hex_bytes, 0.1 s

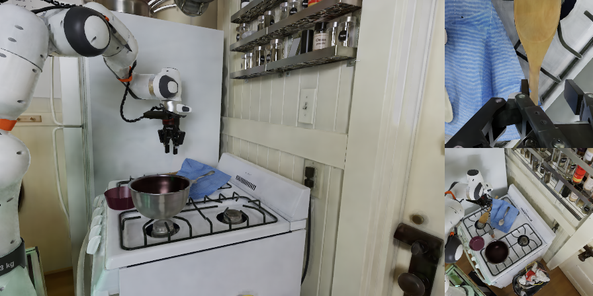R -218 200 1069, 0 100 0, -85 0 52, 43. Camera 340, 1 16 99, 100 -4 0

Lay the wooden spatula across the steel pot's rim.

8027FF8B7800800800843
